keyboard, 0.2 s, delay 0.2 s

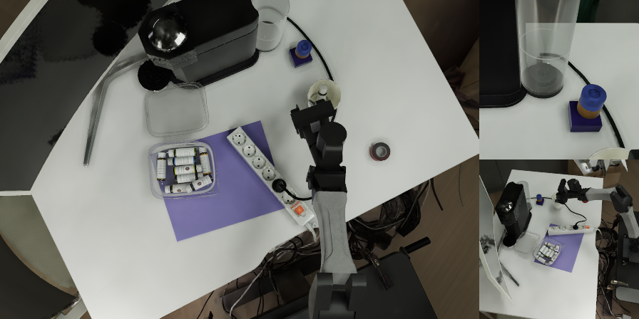R 164 1148 202, -24 44 87, 94 -13 32, 31. Camera 1303, 0 100 6, 100 0 0

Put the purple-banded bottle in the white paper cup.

> a19 f5 s15 k3 q7 l3
